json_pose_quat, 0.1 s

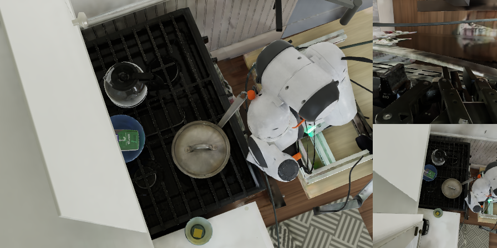R 196 76 -71, -1 -33 -95, 0 95 -33, 25. Camera 559 264 1640, -9 -23 -97, -93 37 0
{"arm": {"position": [0.196, 0.076, -0.071], "rotation": [0.003, -0.001, -0.986, 0.166], "gripper": 0.025}}

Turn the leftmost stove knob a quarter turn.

{"arm": {"position": [0.202, 0.078, -0.071], "rotation": [-0.003, 0.014, -0.971, 0.239]}}
